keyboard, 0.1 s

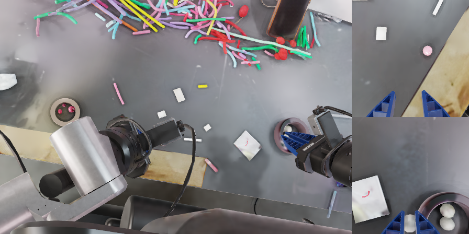R 494 774 91, -25 88 41, 86 1 51, 10. L 138 789 75, 43 88 21, 44 0 -90, 26. Camera 855, 26 95 16, 96 -27 0

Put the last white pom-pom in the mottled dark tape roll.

R> d6 f1 s2 x1 L> d4 s1
